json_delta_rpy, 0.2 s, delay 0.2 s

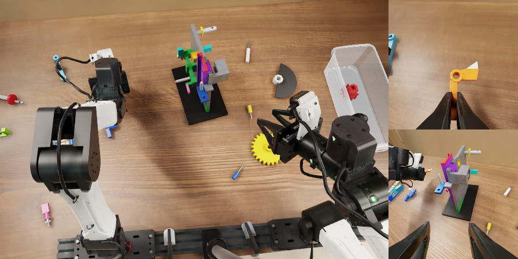R 220 -130 266, 75 54 -38, 51 -84 -18, 42. L 482 272 63, 77 25 -58, 24 -97 -11, 7. Camera -41 47 891, 37 -2 -93, -8 -100 -1

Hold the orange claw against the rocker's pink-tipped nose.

{"right": {"position": {"x": -0.9, "y": 15.7, "z": 11.1}, "rotation": {"roll": 1.7, "pitch": 5.7, "yaw": 5.1}, "grip": 0.37}, "left": {"position": {"x": -17.2, "y": -17.0, "z": 15.6}, "rotation": {"roll": 1.5, "pitch": -3.3, "yaw": -7.1}, "grip": 0.00}}
